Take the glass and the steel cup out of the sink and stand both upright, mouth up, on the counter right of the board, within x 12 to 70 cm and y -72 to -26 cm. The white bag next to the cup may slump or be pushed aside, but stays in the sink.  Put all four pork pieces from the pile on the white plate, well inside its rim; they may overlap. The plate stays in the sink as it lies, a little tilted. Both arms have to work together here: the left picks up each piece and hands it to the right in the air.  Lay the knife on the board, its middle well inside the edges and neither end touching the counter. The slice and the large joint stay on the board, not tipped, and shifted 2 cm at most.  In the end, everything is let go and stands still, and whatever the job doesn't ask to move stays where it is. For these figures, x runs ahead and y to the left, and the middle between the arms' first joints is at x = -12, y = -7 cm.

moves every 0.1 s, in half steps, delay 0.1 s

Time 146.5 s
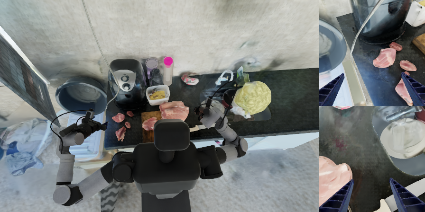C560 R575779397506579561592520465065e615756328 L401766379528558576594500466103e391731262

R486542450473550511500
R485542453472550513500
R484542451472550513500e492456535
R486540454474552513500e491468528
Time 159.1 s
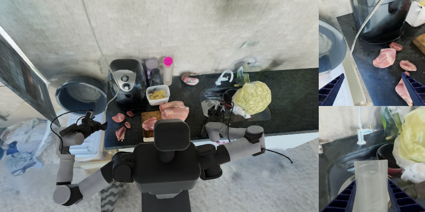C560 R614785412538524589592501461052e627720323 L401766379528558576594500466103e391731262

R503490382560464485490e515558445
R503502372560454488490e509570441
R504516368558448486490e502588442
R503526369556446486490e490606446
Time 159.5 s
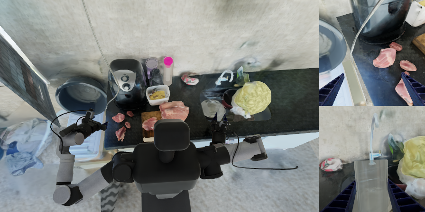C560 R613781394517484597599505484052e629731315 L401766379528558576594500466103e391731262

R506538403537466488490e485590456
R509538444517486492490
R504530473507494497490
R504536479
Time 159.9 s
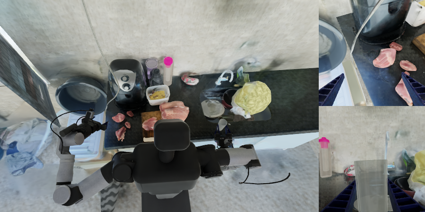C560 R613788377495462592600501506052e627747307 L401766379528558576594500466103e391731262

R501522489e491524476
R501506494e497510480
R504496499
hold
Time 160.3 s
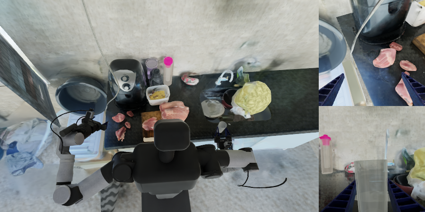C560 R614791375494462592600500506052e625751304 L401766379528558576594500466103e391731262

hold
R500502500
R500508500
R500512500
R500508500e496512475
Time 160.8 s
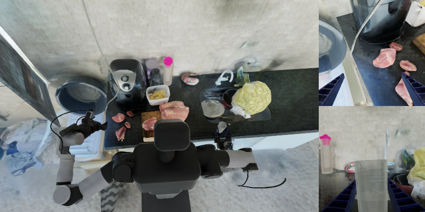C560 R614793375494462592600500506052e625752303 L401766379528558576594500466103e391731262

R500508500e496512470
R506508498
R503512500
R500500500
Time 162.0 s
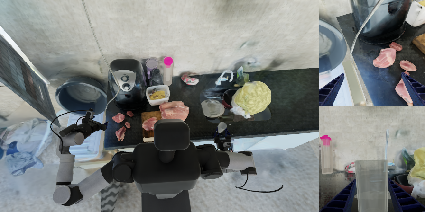C560 R614793375494460591600500507066e624754300 L401766379528558576594500466103e391731262

R500500500500500500507
hold
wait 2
R500464503490500500500
R499426506480500498500
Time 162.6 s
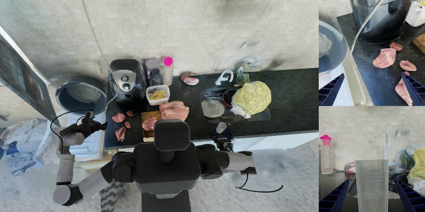C560 R614792375494461592600500507082e625751301 L401766379528558576594500466103e391731262

R502404522470502498469
R500404538462506497469
R500432561463518486481
R503466577464526478500
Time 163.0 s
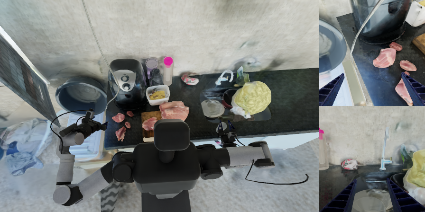C560 R616775382498484599600495501053e631721305 L401766379528558576594500466103e391731262

R501486591466528476500
R503490600467528475500
R501502591467528475500
R503510580469528474500
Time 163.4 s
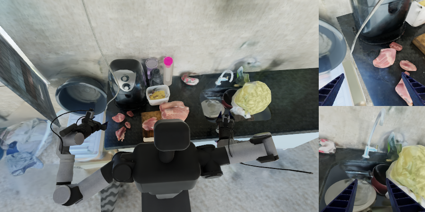C560 R620775399521510597595472483051e629708311 L401766379528558576594500466103e391731262

R501526558464520480500
R504532543457514485500
R511538527453510486500
R509540518453508489500
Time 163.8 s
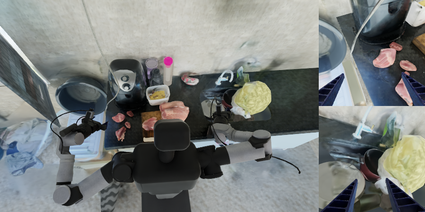C560 R622783409538536585586452482051e629713315 L401766379528558576594500466103e391731262

R514550504450508489500
R514556499450508489500e495558532
R517562492450508489500e490570539
R519568485450510489500
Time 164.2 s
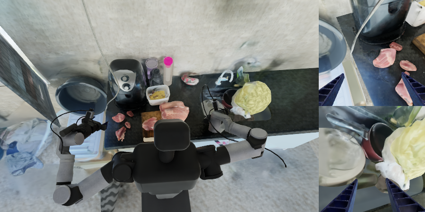C560 R625795408546561564580440500051e627722322 L401766379528558576594500466103e391731262

R520568484449510487500
R520570484447510489500
R517554489460508491500
R514540492471506493500
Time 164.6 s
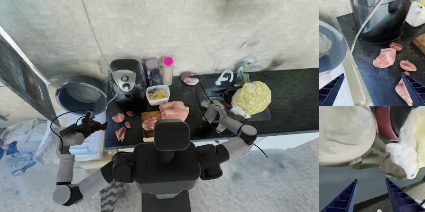C560 R628810404555576535575437519051e622734333 L401766379528558576594500466103e391731262

R509520495485504497500
R503506497
hold
hold
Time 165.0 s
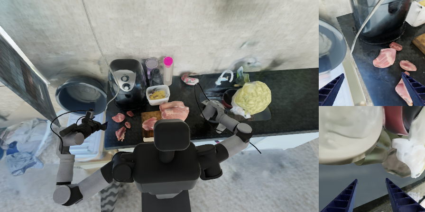C560 R629814404557578526575438523051e618739338 L401766379528558576594500466103e391731262

hold
R519522511491514502500
R536548520482526507500
R545558518488520504500
R548556512497508500500
R543554506
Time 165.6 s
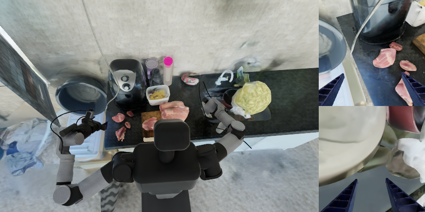C560 R636823407557581514579442519051e612744343 L401766379528558576594500466103e391731262

R538552503
R532542502
R527536502
R516520500500500500460
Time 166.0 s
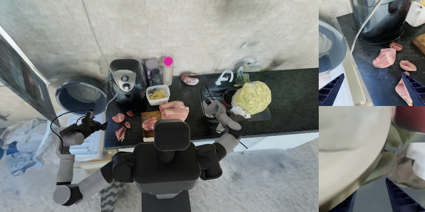C560 R642832409557581514579442519051e609748344 L401766379528558576594500466103e391731262

R506506498500500500460
R500502497500500500461
R495508494498500501468
R495508494498500501468
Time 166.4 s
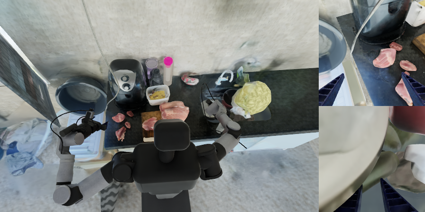C560 R644832409558581514578441518032e608749345 L401766379528558576594500466103e391731262

R495508494498500501469
R495508494
R495508494
R495508494
R495508494
R495508494
R495508494
R498508494
R498508494
R505494493
R515480493
R521472491498500501472
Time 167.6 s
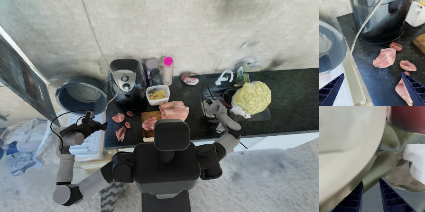C560 R645831409557581514578441518027e609748344 L401766379528558576594500466103e391731262

R519474492498500501477
R518470493497500500481
R513468494498500501485
R504458499500500503488
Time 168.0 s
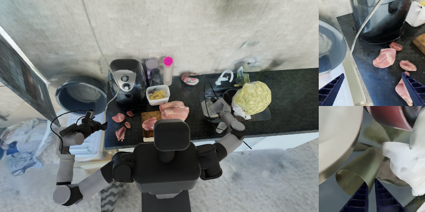C560 R650824408558580514578441519010e613743343 L401766379528558576594500466103e391731262

R499452498498500501494
R493442503499500506500
R483438504499500511500
R459418507495498529500
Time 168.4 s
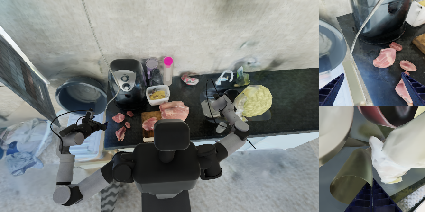C560 R649813407553584512582445519003e616736342 L401766379528558576594500466103e391731262

R438400506492498545498
R435386511493502549498
R432390508492502550498
R423400503491502553498
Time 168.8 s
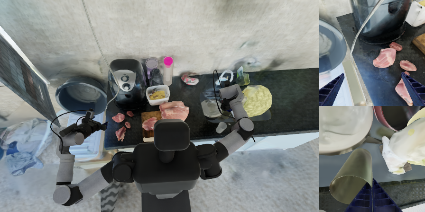C560 R636795408526597506594474524003e616727344 L401766379528558576594500466103e391731262

R415412499490504554498
R399440489495504532498 L518528478504500499500
R385460482499502511498 L536554456506502498500
R381488467500494500498 L557582434506502495500
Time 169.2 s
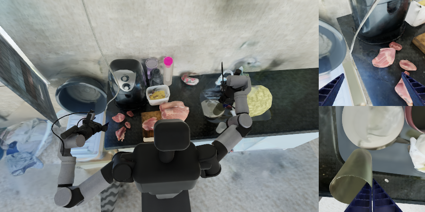C560 R617779406496600500598503521003e612721348 L403769376528556578594501466103e394735258

R383502460e523494474 L566590426509502495500
R388510444e523488471 L571598420508504494500
R396512432 L568594422508502494500
R421520430 L552574440508500494500
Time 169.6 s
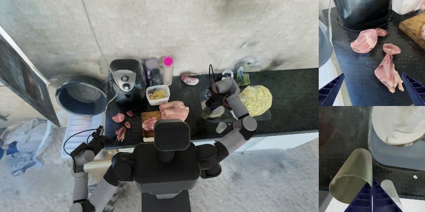C560 R593779397496600501598503521003e616720343 L415788361531550580593501463103e411747243

R440524435 L539554456506500495500e588548473
R469532461e512486483 L520528477e555540492
R486538483e505488491 L506508495
R501524494
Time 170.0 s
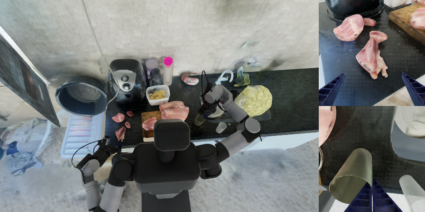C560 R582784387496600501597503523003e619719339 L422797353533547582593500463103e426755237

R500508497
hold
hold
R500502503494500499498
R498504507489500499498
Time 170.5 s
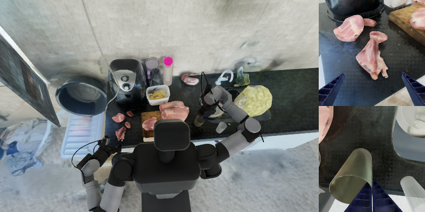C560 R582786386497600500597503523003e619719339 L422797353533547582593500463103e427755237

R497504512488500497498
R499504511490500498498
R499504508490500498498e480486523
R499504508488500497498e477482526
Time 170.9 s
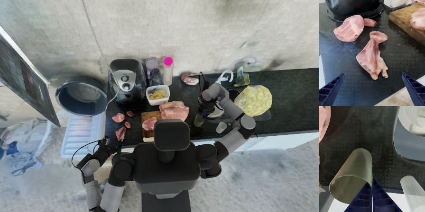C560 R581787388498600491597504523003e615721345 L422797353533547582593500463103e427755237

R502504512488500497498
R499504508490500498498
R498506504
R500508503e495482504
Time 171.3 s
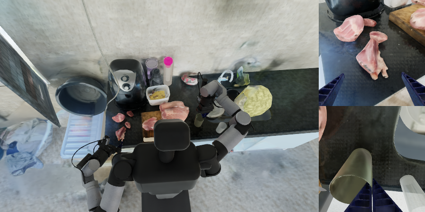C560 R581788389500599484597504523003e611720349 L422797353533547582593500463103e427755237

R501510502e497478500
R504506502
R501508502
R500500500
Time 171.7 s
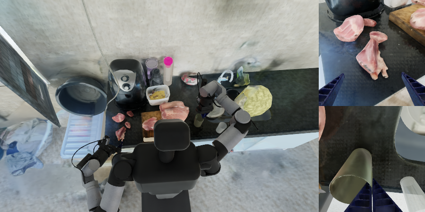C560 R581789390500599484597504523003e610717349 L422797353533547582593500463103e426756237

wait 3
L510518528
L521538555
L528536554
L521528542
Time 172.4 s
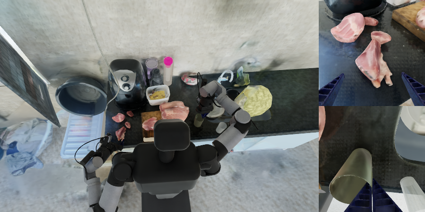C560 R581789390500599484597503523003e610717349 L424802360532547582593501464103e424759241

Re497480500 L516524533
Re497478500 L515524529
R503500500500500500526 L510514515499502498460
R501500502500500500526 L505504506499502498460
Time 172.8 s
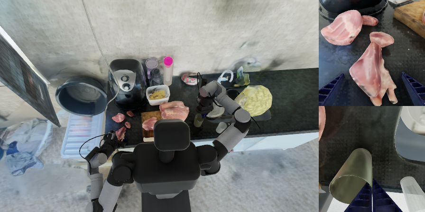C560 R581790390500599484597504523007e610715349 L426807366532547582593500463097e421764246

R500500500500500500518 L501500502500500500460
L502500499500500500460
L503500497500500500460
L500500500500500500460
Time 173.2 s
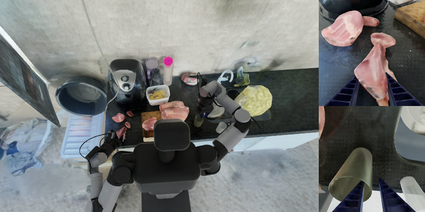C560 R581790389500599484597504523028e610715349 L426807367532547582593500464044e421765246

L500500500500500500460
L500500500500500500460
L500500500500500500460
R498468501 L507460505
R497436500 L512422511
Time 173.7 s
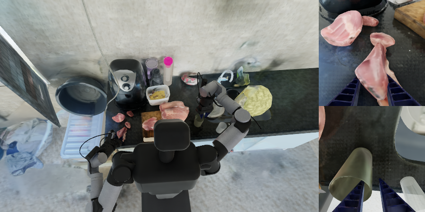C560 R581789389500599483597504523028e610714349 L427806367532547582593499464042e420764247

R475428510504510512540 L545410541493498488490
R456436515507520525540 L577422561483494473490
R438446522509526537534 L604424581484496467490
R425454525510530541515 L610430586484496467490
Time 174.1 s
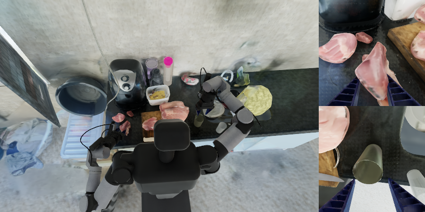C560 R574775391486598487598516514065e611710347 L436792375535551579593483469042e411765257

R424460523510532541505e523488471 L614434585484496467490
R424460520511532542500e526490466 L614438578485496468490
R425460522510532541500 L615444569487496472490
R423462519508532542500 L618448564490498475490
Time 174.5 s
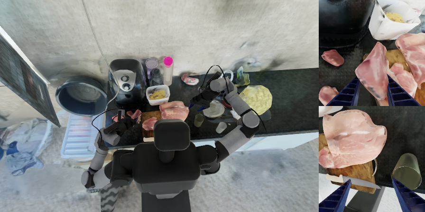C560 R557766396455589502589545494074e616708341 L459781391544552574588456479042e404773289

R423462519508530542500 L628450554496500485490
R424462517508530542500 L630452547
R424462517510530541500 L637456536e571492636
R426464516510530541500 L637460531e583486623
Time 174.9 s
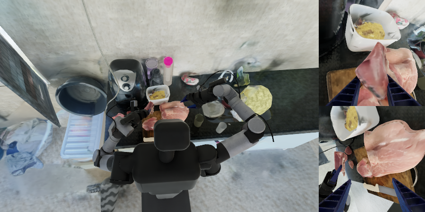C560 R541757401432570521567572480074e621708334 L483772402546551572584448483042e415776318

R441474509505522532500 L636462529
R457484504502516522500 L635462528
R478490502502508512500 L604470521
R495498497 L578476514
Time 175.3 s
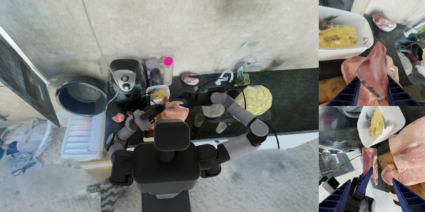C560 R530751404423554535547584475074e623708329 L509766407547551572584448482042e432773339

L537486511
L515492503
L501496502
L501496502
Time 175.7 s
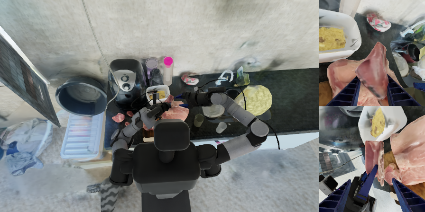C560 R529751403423553535547585475074e623708329 L516764409547551572584449481042e439770343

L501496502
L501496502
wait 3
R474520513
R449540523
R436548523
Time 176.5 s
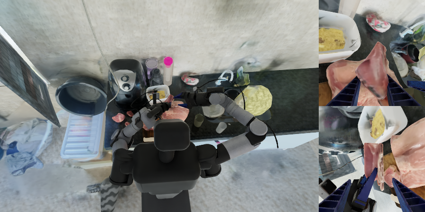C560 R526754405423553535547585475074e622710332 L516764409547550572584448481042e439770343

R439546526
R451536522
R461526516
R480512511500500500460
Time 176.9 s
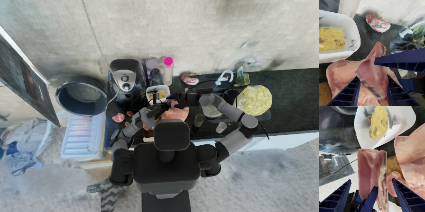C560 R515763410423553535547585475074e617715341 L516764409547550572584448481042e439770343

R493504503500500500460
R500500503500500500460
R497500500500500500460
R497498500500500500465
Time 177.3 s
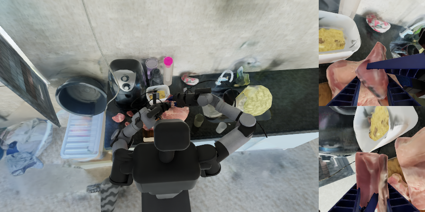C560 R514764411423553535547585474035e616716343 L516763409547550572584448481042e439770343

R497500500502500499467
R499500498502500499467
R499500498500500500467
hold
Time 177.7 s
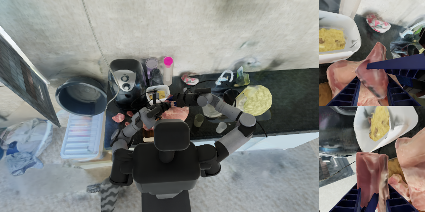C560 R514764411423553535547585475034e616716343 L516763409547550572584448481042e439770343

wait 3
L502500499500502500528
L502500499500502500528
L500500500500500500523
L497500503500498500505
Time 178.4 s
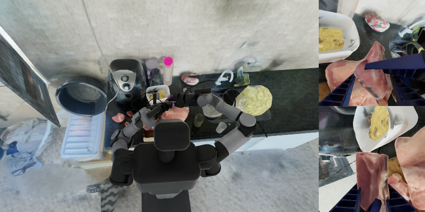C560 R514764411423553535547585474034e616716343 L517763409548550572583448480066e439770343

hold
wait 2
R518498522 L480486475
R535498544 L461470452
R572504548505508481490 L422482455503510507534
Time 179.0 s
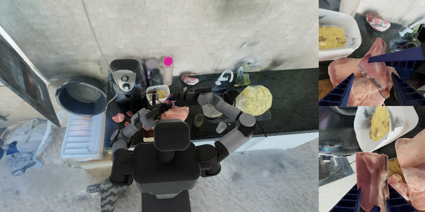C560 R515763413423553534547585475034e616715343 L514762406548551572584448481068e435770342

R594508537510514464490 L393506463505522516534e377484455
R609506530514516453490 L369524474506522521521e357482425
R616512523513518449490 L367528478508522522500
R619512520513518449490 L366532480506522521500
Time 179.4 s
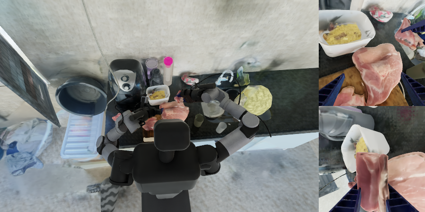C560 R535765421443569546565571474034e617709340 L493764397553555565585460465102e415767332

R617514518513516449490 L366532480505522519500
R621522516507514451490 L364534481505522519500
R621526516502512455490e503506497 L363534482505522519500
R626532517490506462490e499516508 L362538485503520520500
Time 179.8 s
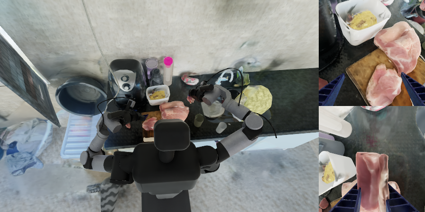C560 R564770425481581556586542469034e617705338 L463772391557561556580477444102e397763309

R625536515481502469490 L363540487505520522500
R629540517477504472490 L367548494503522520500
R627546514475504472490 L368554501504520517500
R619562514473502470490 L374560512503518516500
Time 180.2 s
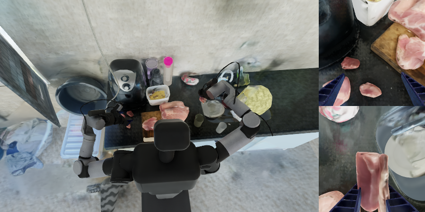C560 R586777428497590544592520466034e615708341 L440780390556566549572490431102e393760300

R612572515475502469490 L377562516503518516500e488476510
R588594514485504481490 L407550518502514512500e488476517
R568610512495504494490e494564518 L430540515500508510500
R545598505e498560510 L468518508501506504500
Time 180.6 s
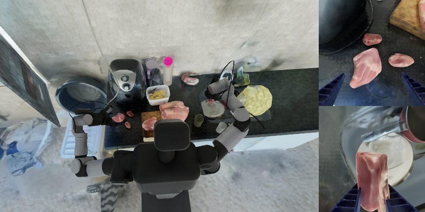C560 R604793431512594533593501464034e610714349 L418791392555571544563499422102e391757301

R521576504 L490504503
R508538504
R509514498
R507500499
